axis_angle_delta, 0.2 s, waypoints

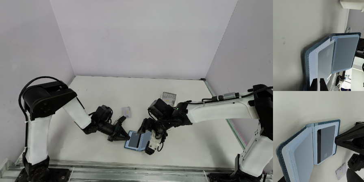R 180 -33 73, 11 49 -86, 18 84 50, 73. L 197 64 16, -15 -88 -45, -9 -44 89, 4. Camera -183 19 664, 76 0 -65, 2 -100 2

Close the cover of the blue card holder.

right position: -0.2 -0.6 -0.6; rotation: -0.96 0.28 0.02 1.7; gripper: 7.2
left position: -0.2 0.4 -0.7; rotation: 0.80 0.56 0.23 1.9; gripper: 0.5
